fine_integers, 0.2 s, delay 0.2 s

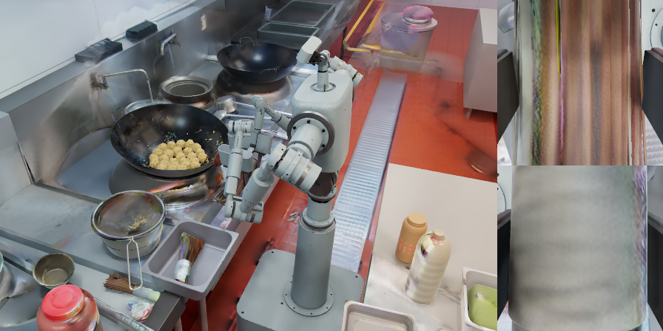R 336 -134 203, 3 29 -96, 99 -12 0, 53. L 350 -15 208, -2 -18 -98, -99 12 0, 61. Camera -288 1453 1381, 31 -77 -56, -93 -37 0
33561,-13399,20308,-21860,-19417,-3266,5286,34998,-1472,20758,19947,-22485,1804,6130

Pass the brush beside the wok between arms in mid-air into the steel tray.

33558,-13331,20387,-21786,-19491,-3266,7191,35002,-1430,20735,19950,-22480,1801,2059
